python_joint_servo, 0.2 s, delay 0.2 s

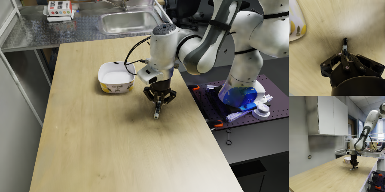R joints 17 -1 -12 -159 -2 157 -59, 387 34 20, 0 1 -100, -90 43 0, 16. Camera 568 590 639, -15 -70 -70, -98 21 0
arm.servo_j([0.290, -0.025, -0.213, -2.767, -0.035, 2.741, -1.022])
arm.gripper.move(0.016)

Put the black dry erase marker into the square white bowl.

arm.servo_j([0.289, -0.043, -0.215, -2.756, -0.040, 2.705, -1.021])
arm.gripper.move(0.000)
